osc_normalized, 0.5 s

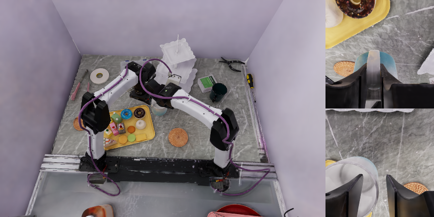R 306 -31 154, 62 -17 -77, -29 -96 -3, 38. L 317 71 128, 3 1 -100, 97 -24 2, 16. Camera -161 -13 972, 46 1 -89, 4 -100 1

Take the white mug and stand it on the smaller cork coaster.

[-0.019, -0.029, 0.056, -0.031, 0.022, 0.001, 0.17, 0.004, -0.002, -0.002, -0.003, -0.003, 0.000, 1.00]
